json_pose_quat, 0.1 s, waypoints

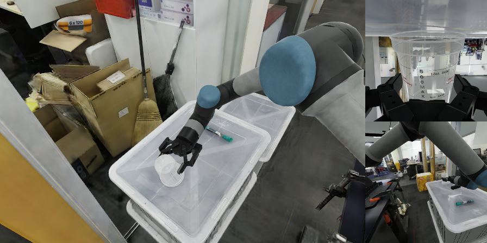R 689 114 94, -8 99 -13, -100 -8 1, 76. Camera 385 408 713, 44 -56 -70, -81 -58 -5
{"arm": {"position": [0.689, 0.114, 0.094], "rotation": [0.443, -0.550, 0.512, 0.489], "gripper": 0.076}}

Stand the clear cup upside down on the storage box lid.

{"arm": {"position": [0.689, 0.104, 0.077], "rotation": [0.442, -0.551, 0.511, 0.489]}}
